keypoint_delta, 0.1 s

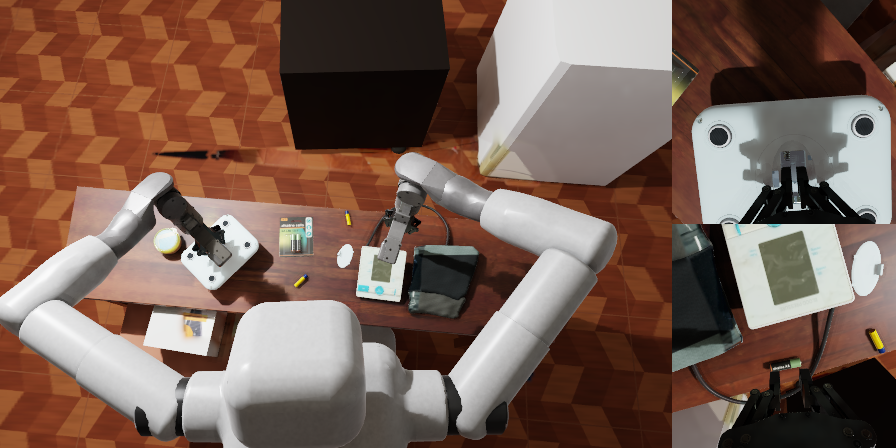R 144 1090 340, -2 100 -8, -94 0 33, 18. L -320 1148 302, 23 95 -21, -69 1 -72, 6. Camera 1214, -1 95 31, 100 1 0

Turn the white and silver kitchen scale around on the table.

R500500500504500498496500501 L505501491483500488505500499
